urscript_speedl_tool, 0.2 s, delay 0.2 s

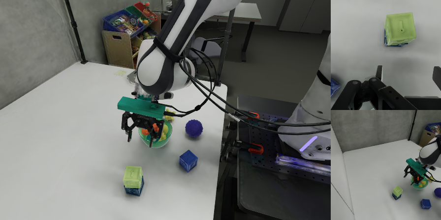R -89 497 400, -17 92 -35, -97 -10 22, 75. Camera 663, 0 65 76, 100 0 0

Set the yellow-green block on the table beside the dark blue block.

speedl(in_tool([0.041, 0.010, 0.025, 0.11, -0.05, -0.14]), a=5)
rq_move(35)
